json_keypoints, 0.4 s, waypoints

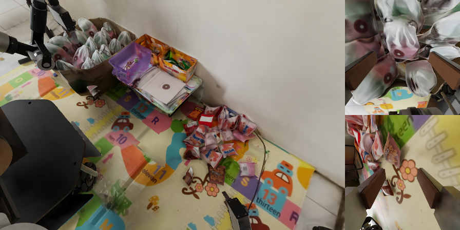R 456 -682 85, 41 56 -72, -30 -66 -69, 44. L 481 470 312, -4 -1 -100, 0 -100 1, 74. Camera 249 -546 916, 37 35 -86, 69 -72 0
{"right": {"points": [406.2, -749.0, 171.7, 465.2, -660.6, 107.5, 445.8, -702.6, 63.5]}, "left": {"points": [484.8, 470.9, 431.5, 480.6, 422.9, 312.0, 480.4, 516.9, 311.2]}}

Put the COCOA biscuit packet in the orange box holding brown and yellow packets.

{"right": {"points": [460.4, -747.6, 107.4, 503.5, -639.0, 66.3, 497.6, -673.2, 15.5]}}
